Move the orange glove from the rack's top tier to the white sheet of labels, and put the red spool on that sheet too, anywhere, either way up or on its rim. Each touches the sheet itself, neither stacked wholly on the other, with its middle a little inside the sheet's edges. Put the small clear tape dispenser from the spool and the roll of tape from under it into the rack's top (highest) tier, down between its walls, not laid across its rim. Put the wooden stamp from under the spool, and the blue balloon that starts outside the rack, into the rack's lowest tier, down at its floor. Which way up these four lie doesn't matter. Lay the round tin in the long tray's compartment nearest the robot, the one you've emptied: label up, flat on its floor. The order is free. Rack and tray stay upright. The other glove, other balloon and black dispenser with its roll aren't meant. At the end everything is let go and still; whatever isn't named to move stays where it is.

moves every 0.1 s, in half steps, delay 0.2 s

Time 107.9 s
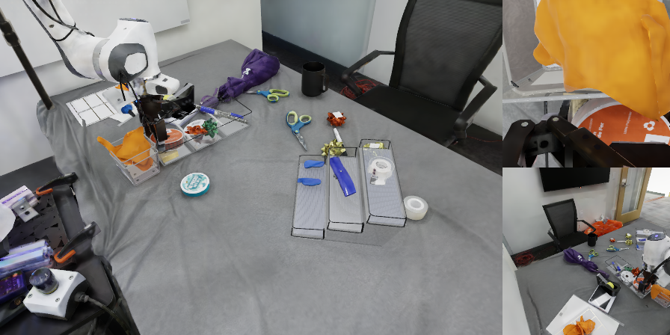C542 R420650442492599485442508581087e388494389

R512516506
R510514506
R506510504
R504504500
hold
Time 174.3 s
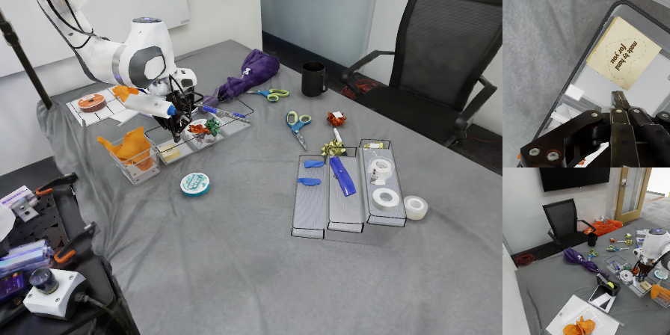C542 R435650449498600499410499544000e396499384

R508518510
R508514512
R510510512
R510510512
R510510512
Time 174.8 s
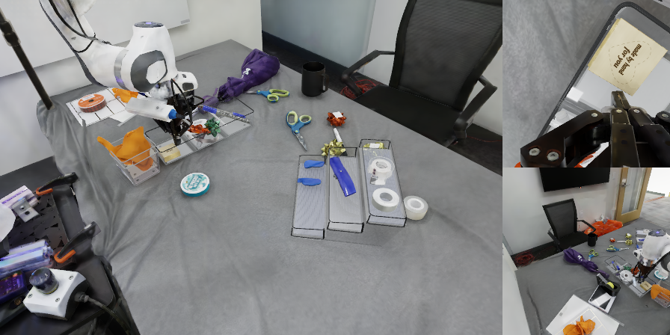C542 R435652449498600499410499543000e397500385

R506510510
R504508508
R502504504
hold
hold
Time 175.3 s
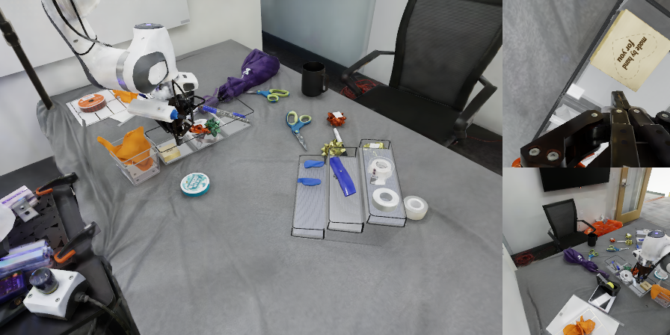C542 R436654450500600500410500543000e398501386

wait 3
R494498494
R490498490
R488498488
R484498484
R482496482
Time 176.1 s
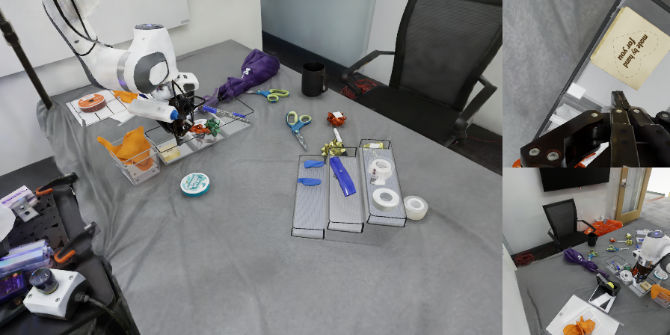C542 R436654450500600500410500544000e398501386

R484496484
R486494486
R488492488
R490492488
R490490488
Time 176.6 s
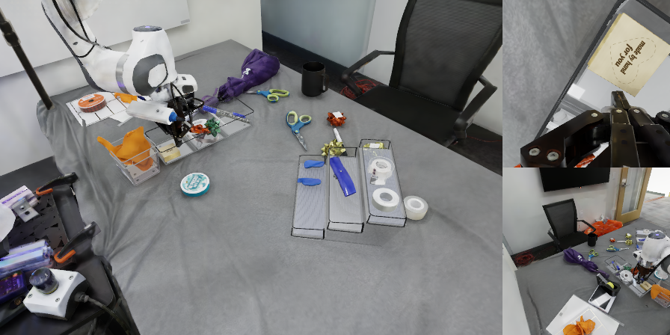C542 R435655450500600500410500544000e398501386

R492490488
R494490490
R498492494
R498498496
R498502498
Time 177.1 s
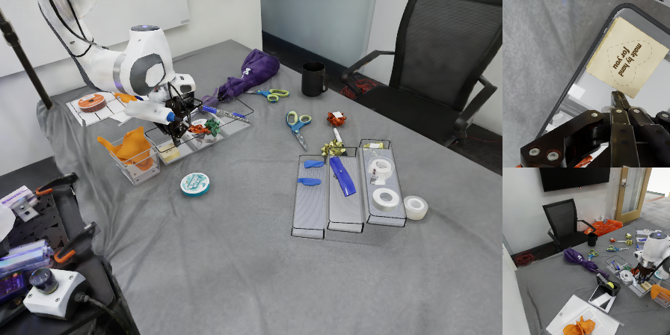C542 R434653449500600500410500543000e397500386

R498504498
R498504500
R498504500
R498504502
R498504502
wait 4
R498502502500498502540
R498502502500498502540
R500502502500498502540
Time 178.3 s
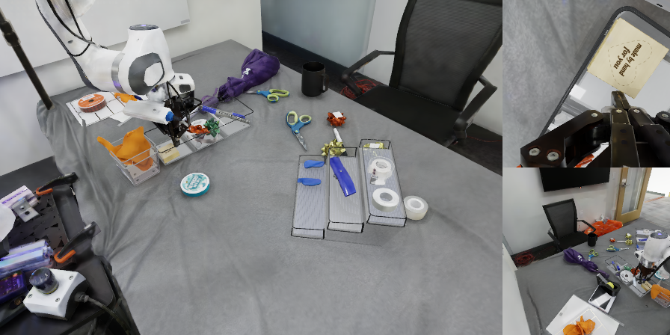C542 R434653448500600500410501544003e397499385

R500502502500498500540
R502500502500498500540
R502500502500498500530
R502500502500498500520
R502500500500498500511
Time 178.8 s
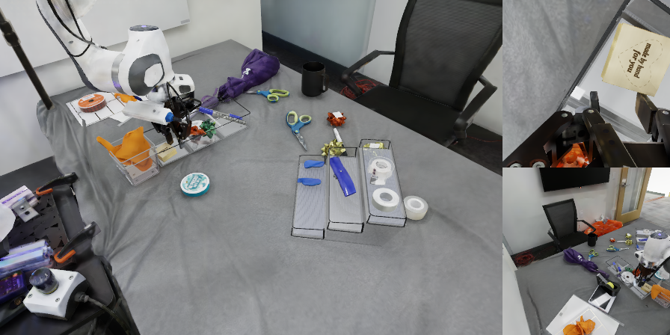C542 R434653448500600500410500544050e397500385

R504500500
R506498500
R506498500
R506498500
R506498500
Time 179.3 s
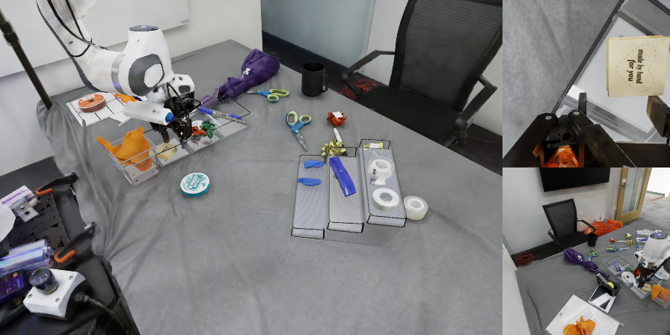C542 R433654448500600500410500543061e397500385

R504498502
R504498502
R504498502
R504498502
R504498502
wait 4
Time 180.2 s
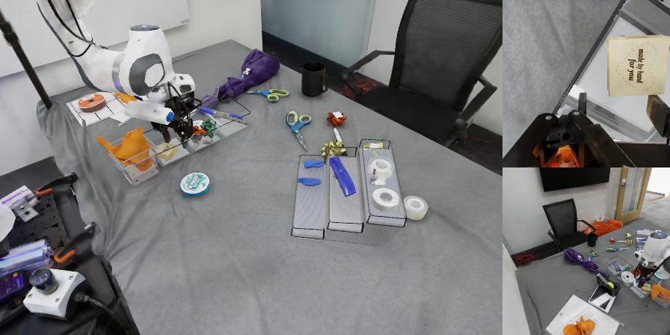C542 R434653448500600500410500543061e397499385

hold
R498486498
R498472498
R490462488498500500500
R482456478496498500500
R466468473490490500500
R452480471486486500500
R454490475486488500500
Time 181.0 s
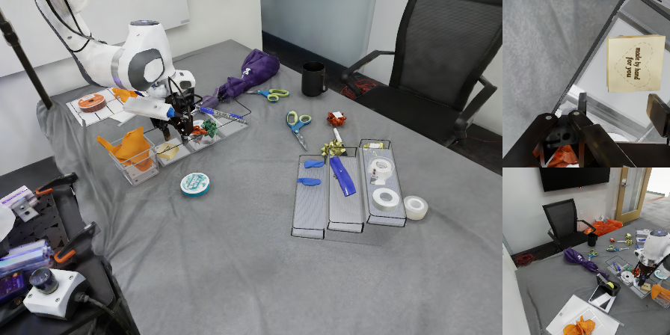C542 R434650448500600499409501541061e396498384

R464502479490492498500
R476510482494494498500
R484512482496496496500
R490514482
R490518486
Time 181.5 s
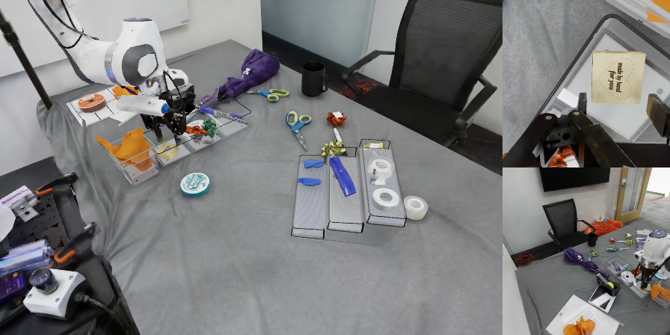C542 R429650446499600493407502536061e393496385

R490522490
R488522492
R488520496
R490520498
R490516500502506498500
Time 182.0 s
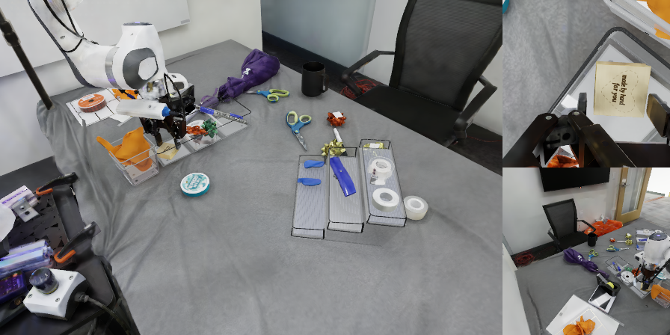C542 R429652444500600491406503533061e394497386

R492512500502506498500
R492508502502504496500
R494506502502504496500
R494506504502504496500
R494506502502506496500
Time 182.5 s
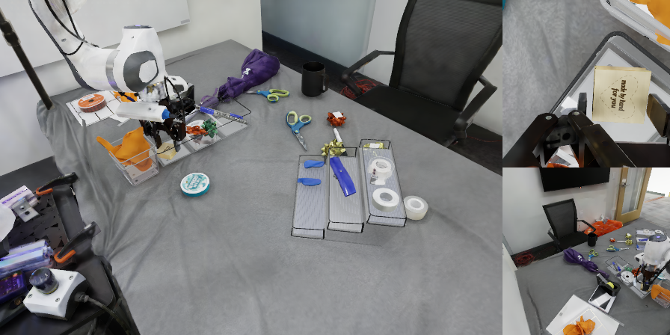C542 R428654443499600491406502533061e394498386

R494506502
R494506500
R494502498
R496500498
hold
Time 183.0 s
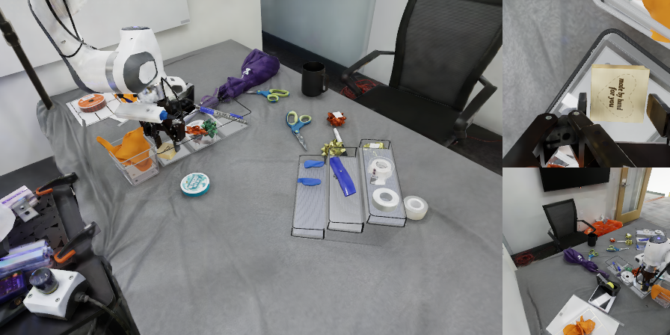C542 R428654444501600492407504536061e394498387

hold
hold
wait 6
R502498498500498500460
R502498498500498500460
R502498498500498500460
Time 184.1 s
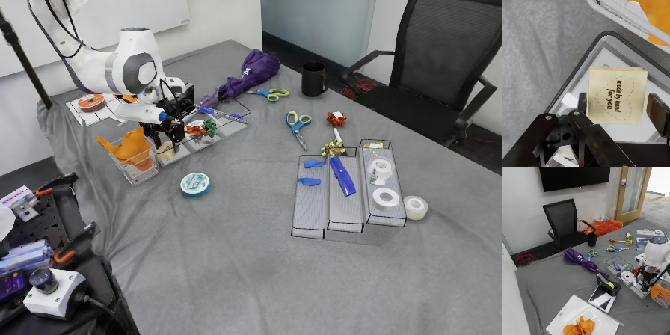C542 R428655444501600492407504536058e394498387

R500498498500500500460
R500498498500500500460
R500498498500500500460
hold
hold
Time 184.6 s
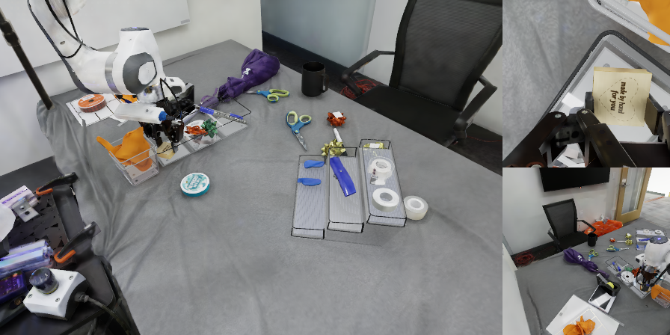C542 R428654444501600492407504536050e393497387

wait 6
R500486506
R498470510
R498436510
R494408506
R492374500
R490350492
R502344478498502502490
R513348466498508500490
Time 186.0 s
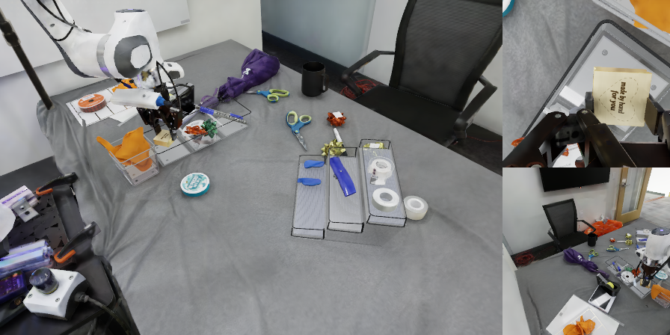C542 R429639446501600494407504537050e386490382

R533384454498516500490
R545418449498520500490
R555458447500526502490
R563486449502528504490
R567502453504530506490
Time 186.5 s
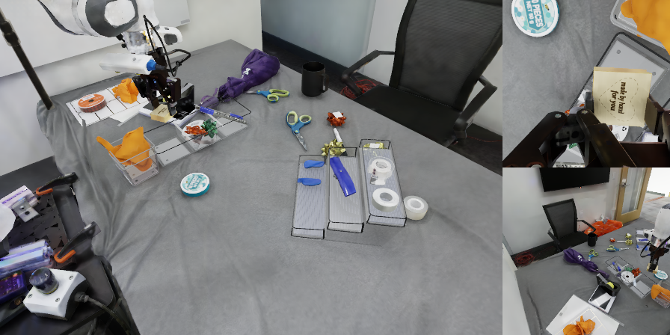C542 R436619440504600492411507545050e372480376

R573508459504532506490
R578512469506534504490
R580516475506536504490
R582520477506536504490
R586522475506536504490
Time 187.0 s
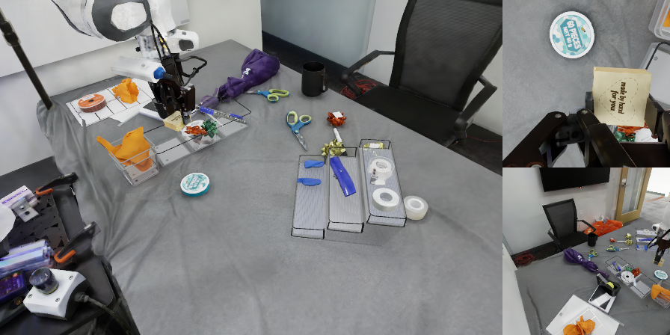C542 R450618426503600492421507562050e374481373

R588524475506536504490
R590524473504536504490
R590524471504536504490
R590526471504536504490
R590526469504536504490
